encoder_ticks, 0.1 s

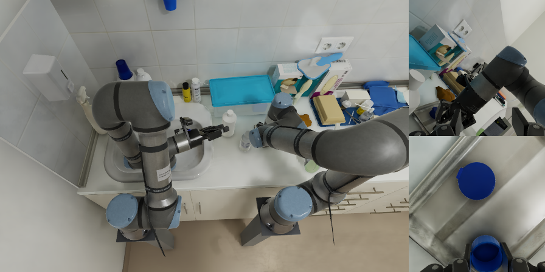R joints -71 -90 -140 -40 90 64, 372 -317 23, -1 0 -100, -71 -71 1, 35. L joints -91 -123 -147 89 21 -45, 321 -85 230, 34 -94 0, -67 -24 71, 60. Camera -195 12 1015, 52 -1 -85, -4 -100 -1
1242,1027,452,1588,3075,2774,35,1010,648,375,3066,2286,1541,60

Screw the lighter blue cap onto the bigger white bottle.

1237,1062,473,1535,3085,2767,0,1001,647,383,3058,2295,1540,60
